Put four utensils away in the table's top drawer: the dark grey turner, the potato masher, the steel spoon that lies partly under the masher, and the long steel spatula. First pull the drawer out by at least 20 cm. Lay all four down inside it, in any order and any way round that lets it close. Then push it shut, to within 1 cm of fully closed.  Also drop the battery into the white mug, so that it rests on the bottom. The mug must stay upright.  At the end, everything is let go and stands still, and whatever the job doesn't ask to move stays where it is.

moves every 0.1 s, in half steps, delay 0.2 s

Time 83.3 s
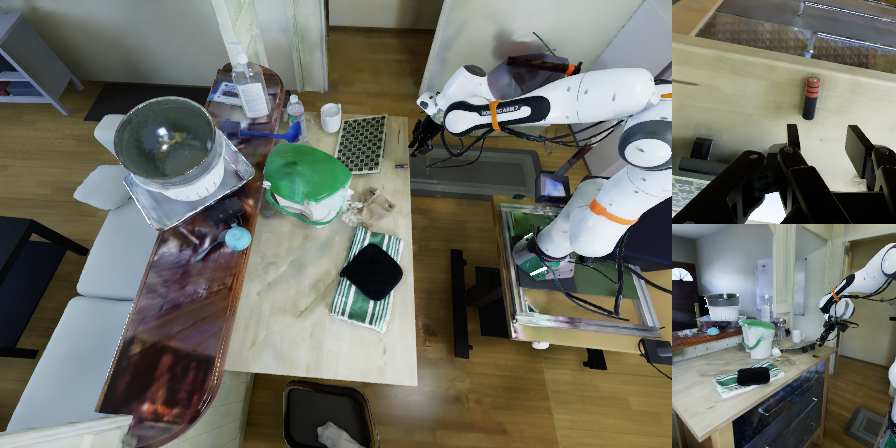C564 R571735442469595497510500400040e672627371

R500496503
R502496501
hold
hold
hold
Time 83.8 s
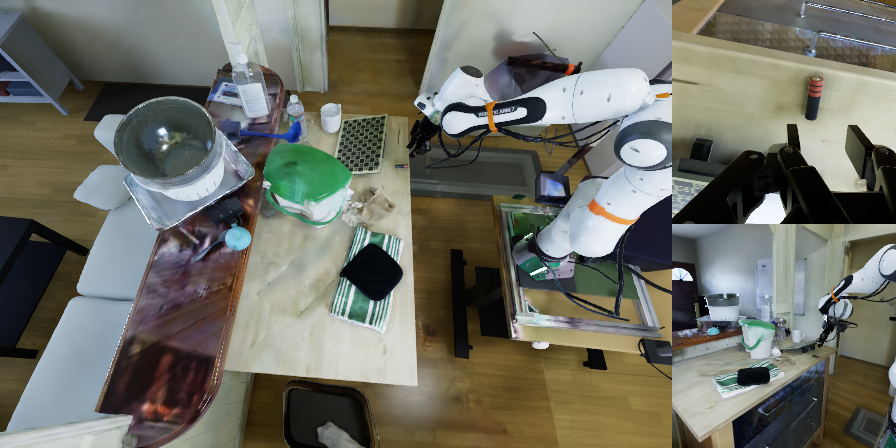C564 R570736443470595497509500400040e671627372

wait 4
R498520496500502500490
R494544491500504500490
R488566489500504500492
R484580488
R480584490499504502500
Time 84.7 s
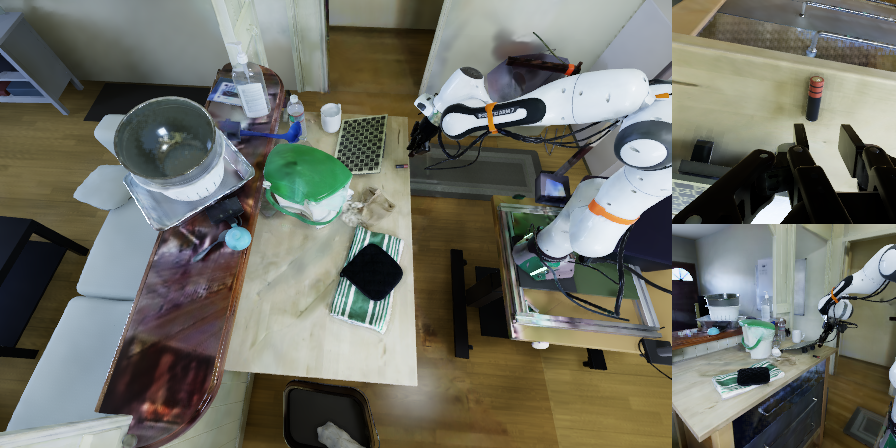C564 R570737442470595498508500400030e670628372

R476580493
R476570495
R478560497
R481548499
R481540499
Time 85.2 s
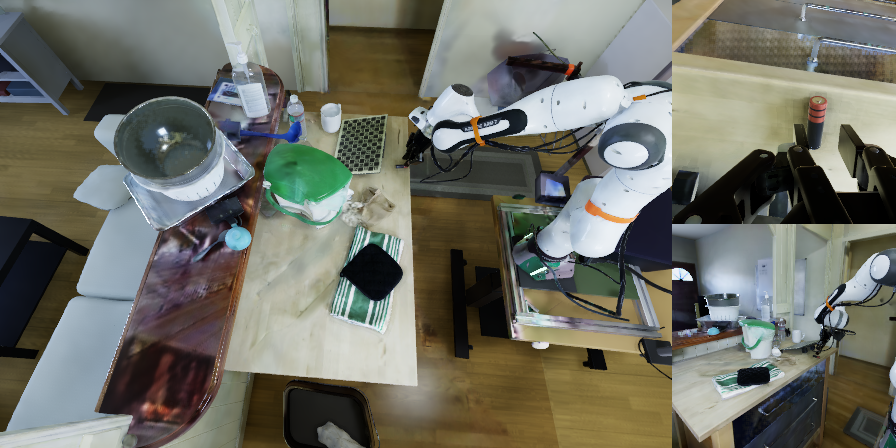C564 R567749441471596499505501400030e664630374

R484528501
R484518501
R486512502
R487510501
R487510501
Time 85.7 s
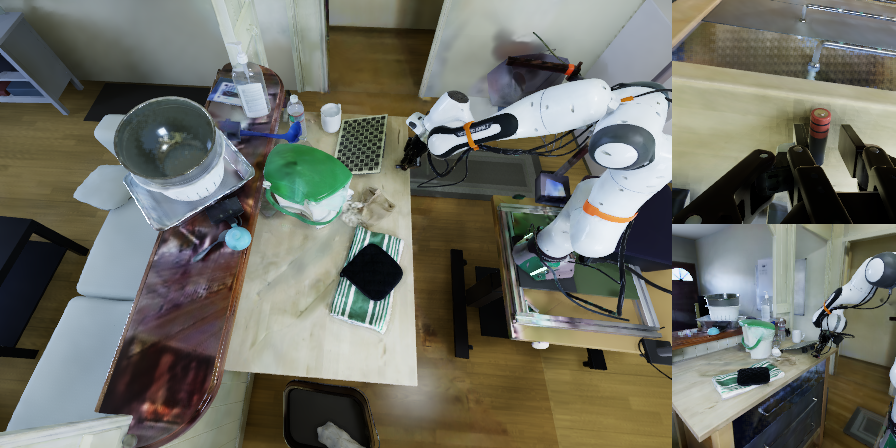C564 R567754441471596499505501400030e660631375

R487510501
R489510502
R492508504
R495504507
R498500506
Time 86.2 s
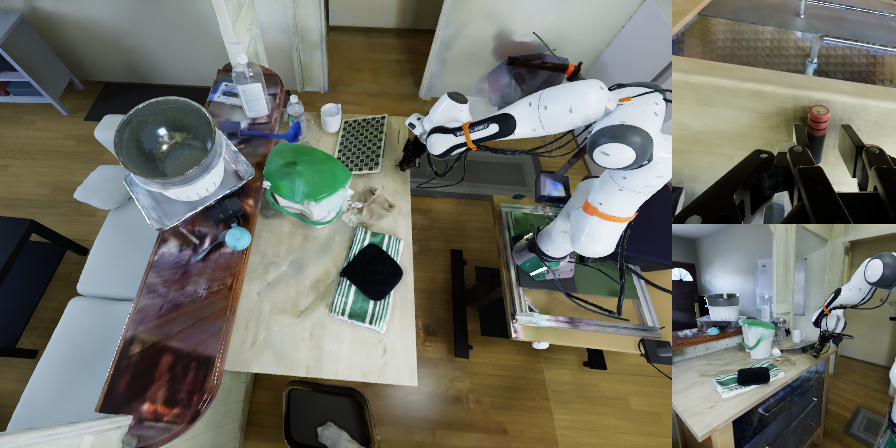C564 R565755440469595498506500400030e660632375

hold
hold
hold
R502500497
R502500497
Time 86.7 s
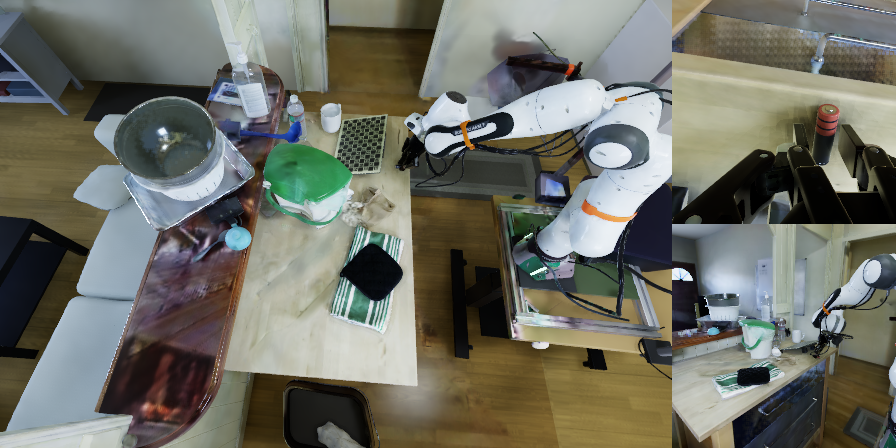C564 R565755441469595499506501400030e659632376

R502500497
R502500497
R502500497
R502500497
R502498497498502499470
R502498497498502499470
R502498497498502499473
R502498497498500499482
R505474496498500499486
R507450497498502499486
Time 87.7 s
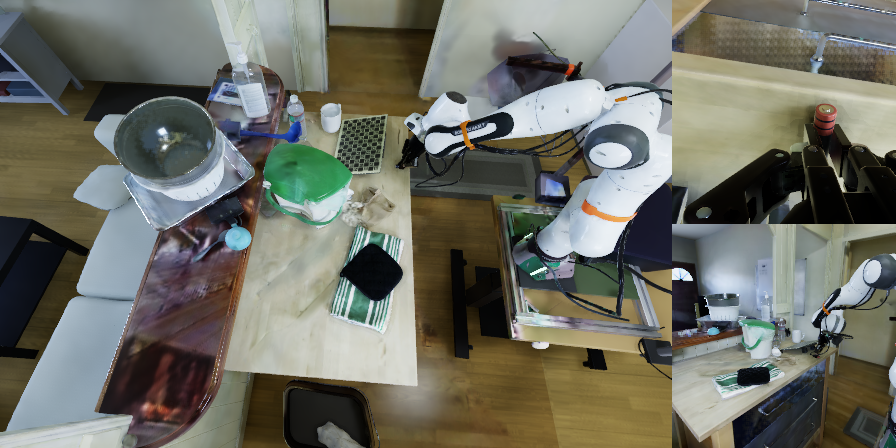C564 R565755441469595499507501400014e659632376

R508424499498502499486
R512402501
R516406502
R518418503
R516450502
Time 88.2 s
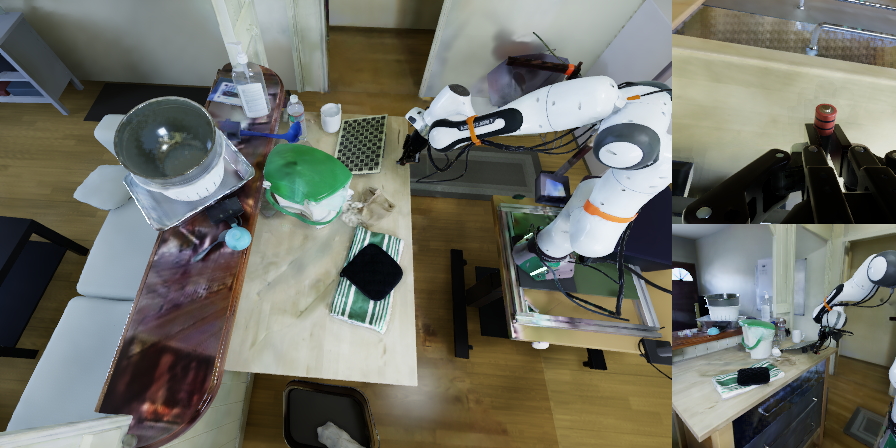C564 R564747441469595498506500400014e663630374

R515474503
R512492504
R511498505
R511500505
R511500505
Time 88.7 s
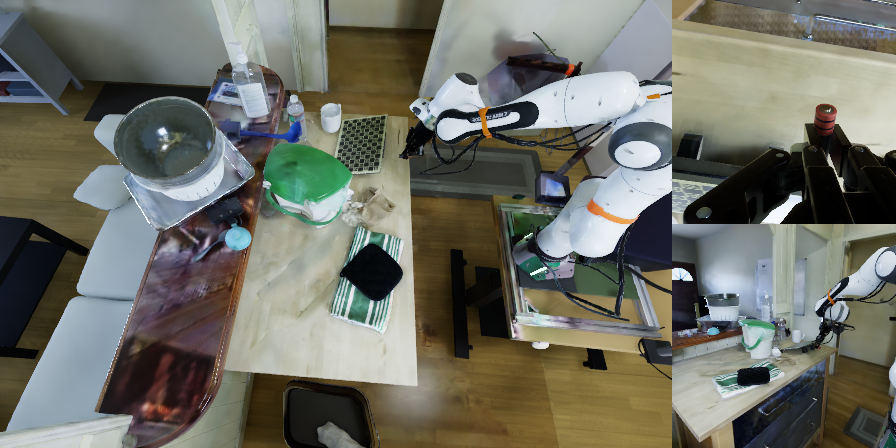C564 R565739440468595497506499400014e668628372

R509498504
R505496503
R500496500
R498496499
R497496498
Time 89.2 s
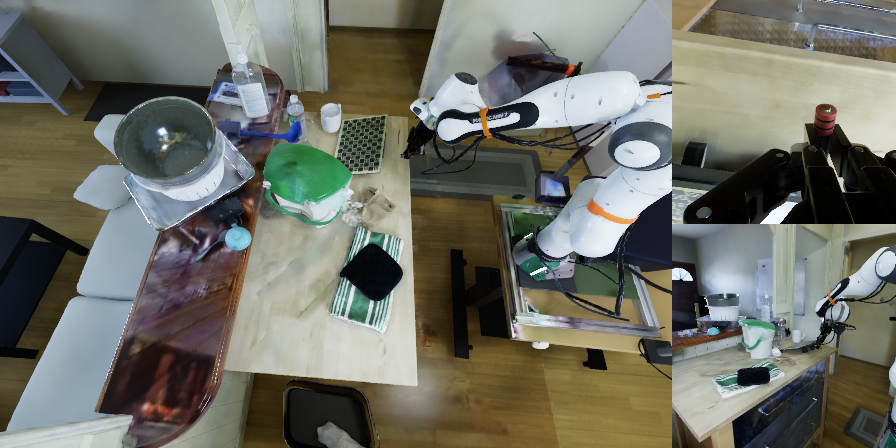C564 R567739441470595498505500400014e668628372

R497496498
hold
hold
hold
hold
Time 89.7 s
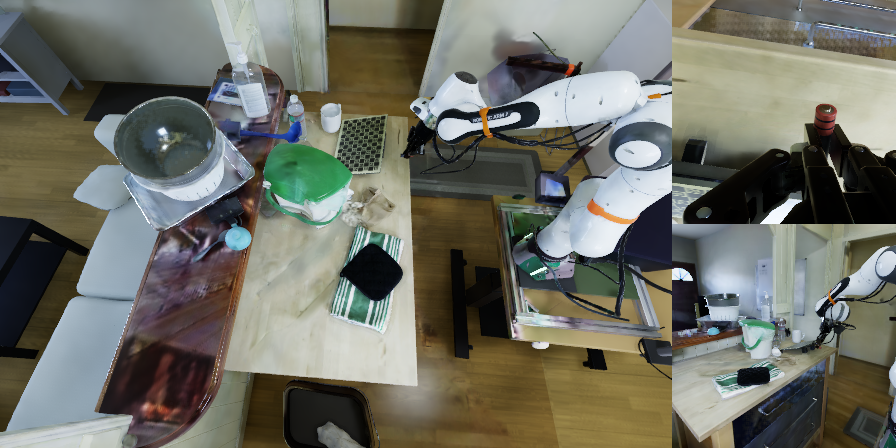C564 R566738441470595498506500400014e668628372

hold
R484474518503510510490
R468448538505522521490
R437416571507536535490
R412396592509548546490
R387400606510552549490
R370414614510554549490
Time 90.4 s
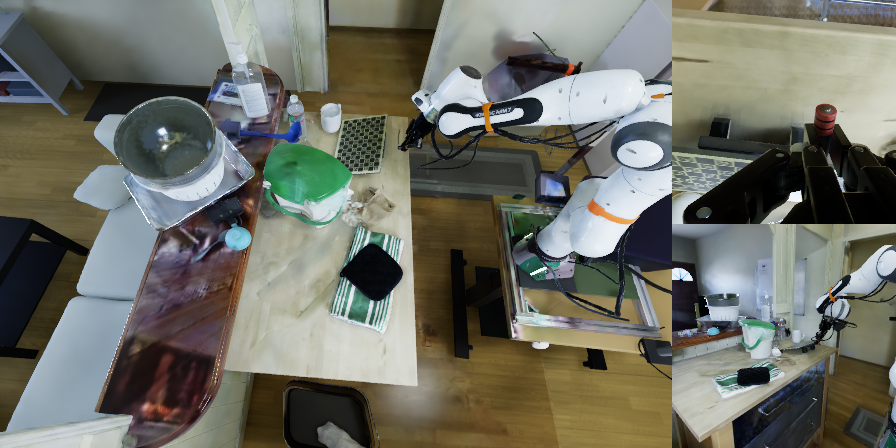C564 R560728448459591505492502400014e668628372

R349446618511550543490
R331476620512546535490
R317502622512542531490
R310516625512540528490
R315520621512538528490
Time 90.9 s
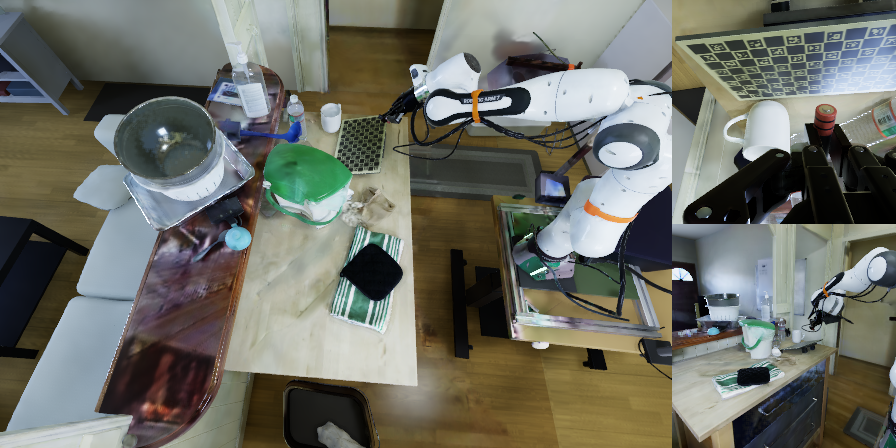C564 R540713465442578524465502406014e660632375

R326520619511534525490
R358516603511528523490
R387512589512522518490
R426510565511514513490
R456508547509510509490
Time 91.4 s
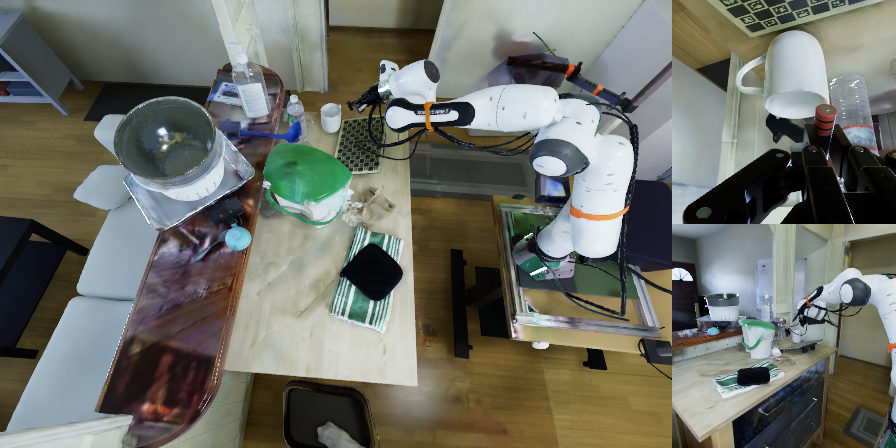C564 R512714480439569538447499416014e638648382

R477506533507506505490
R489506526505504503490
R493508520505504503490
R497512518
R498514516
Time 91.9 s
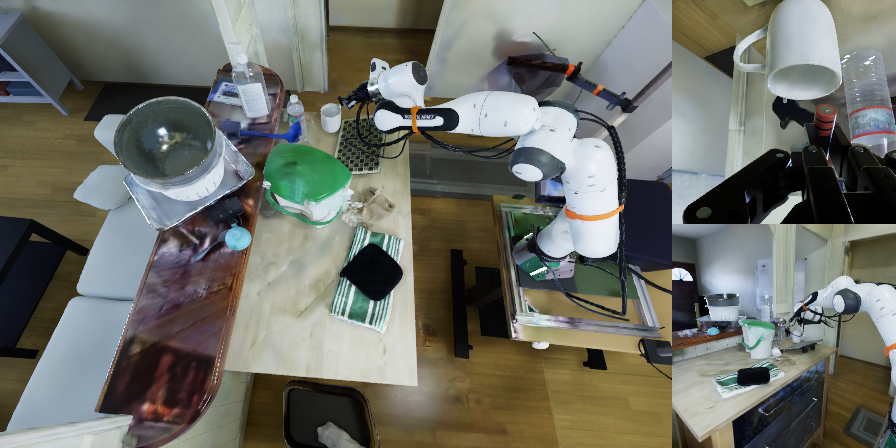C564 R505713485438566542443499418014e631656385

R498512513
R499506509
R499500504
R502496501
R501496498
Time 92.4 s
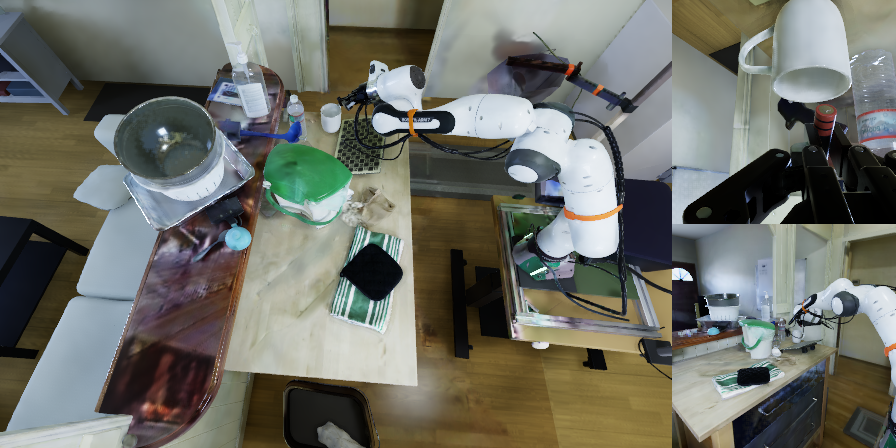C564 R505716487438565544442500419014e630657385

R501496498
hold
R501500496
R501500496
R501500496
R501500496
R501500496
R487512505502498504490
R470522515504498508490
R456532527507498510490
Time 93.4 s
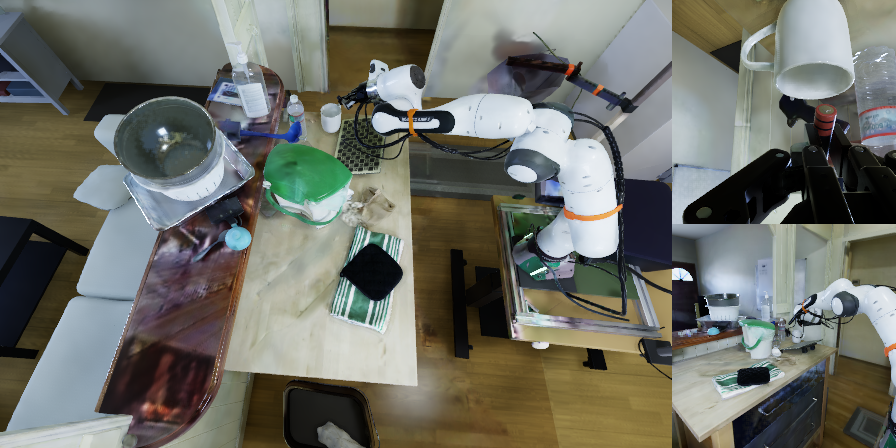C564 R505715488438564545442500419014e629658386

R448540539511498513490
R447546541512498511490
R451546538512498511490
R458542531510498507490
R463538525508498506490
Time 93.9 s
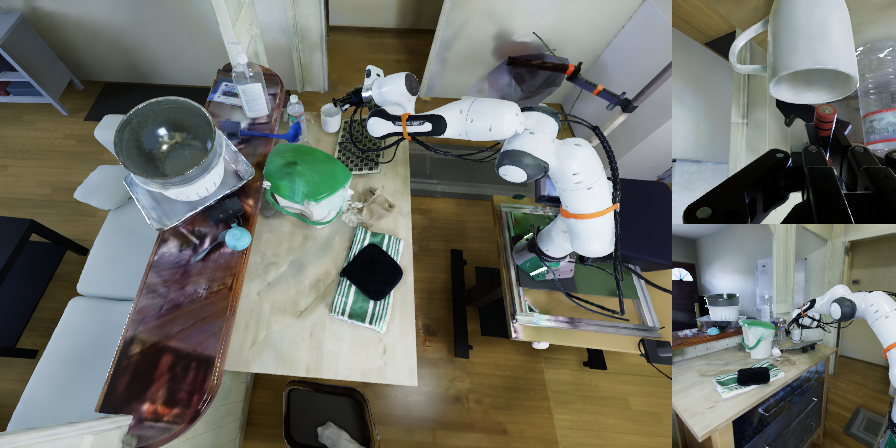C564 R499721491434560546442498419014e627665390

R473522517508498503490
R479510512508498503490
R484502508505498503490
R488498506
R491498506
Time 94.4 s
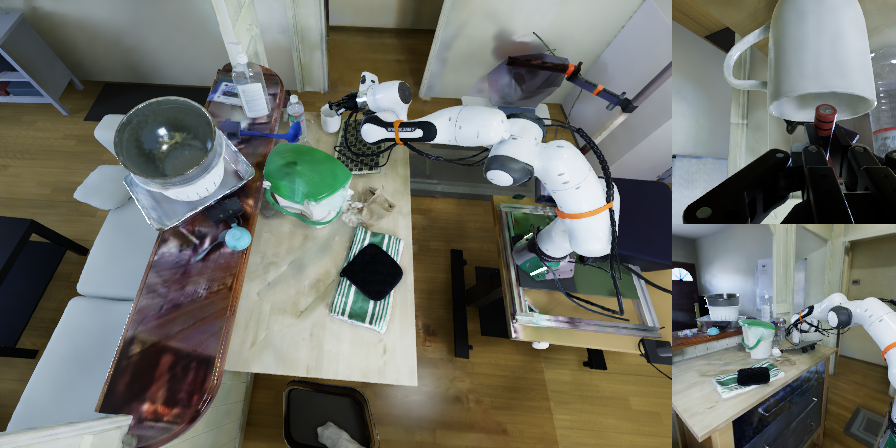C564 R495727494433558547442499419014e623673393

R492502504
R493504503
R494504501
R497502500
hold
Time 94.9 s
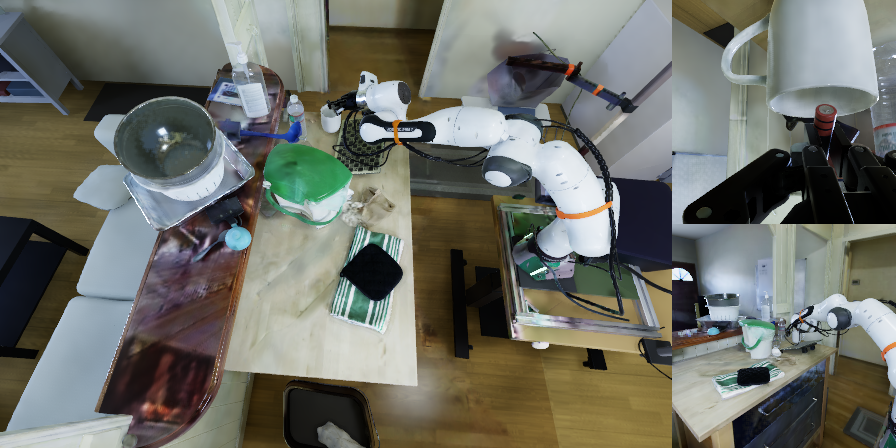C564 R494726494433557548442499419014e623674393

hold
hold
hold
hold
hold
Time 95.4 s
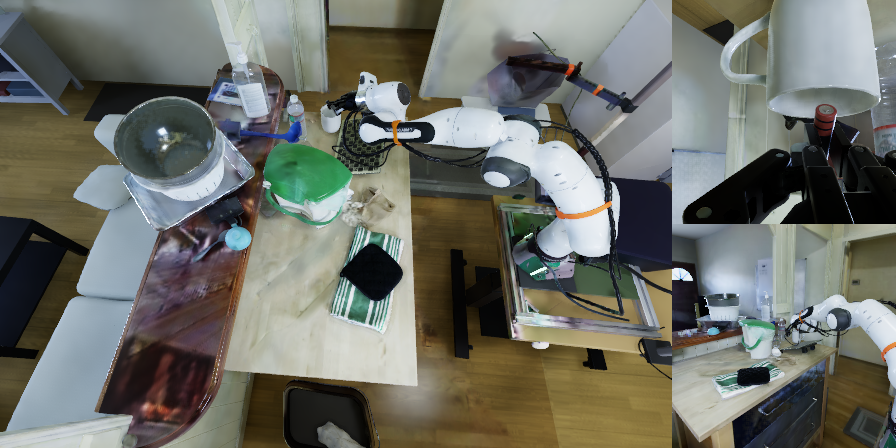C564 R494726494432556548442500418014e623675394

R501500498500500500518
R501500498500500500518
R501500498500500500518
R503500500498500499510
R518480488
R532458479
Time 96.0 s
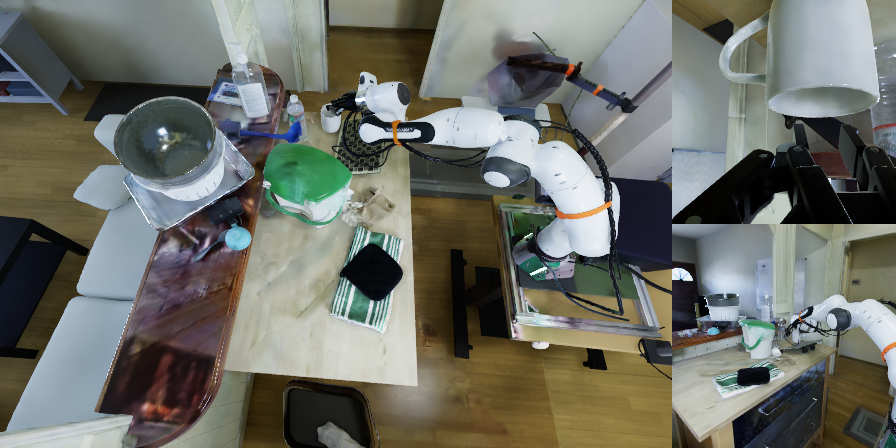C564 R494726494432556548442500418031e623675393

R565440453494500491500
R597432429489498485500
R619436413485498480500
R633444403483500476500
R627466411483500476500
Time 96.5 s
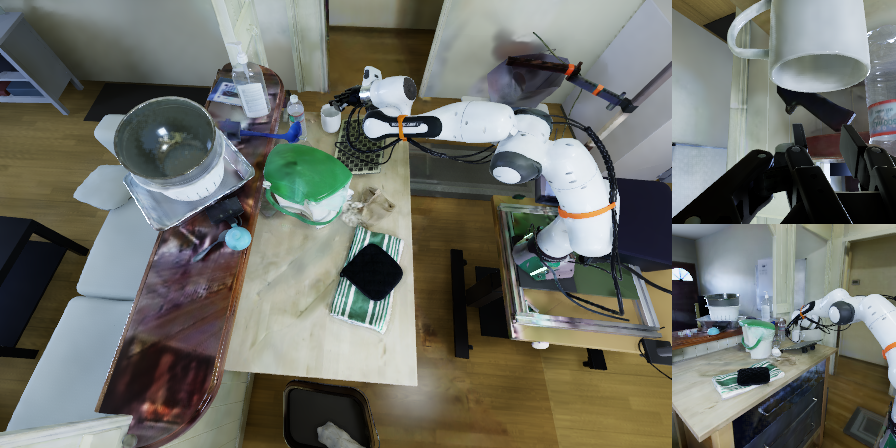C564 R498717492432556548442500418032e627666391

R615484425485502477500
R592504447486504482500
R568516467488504486500
R548520480490504490500
R535520488491504491500
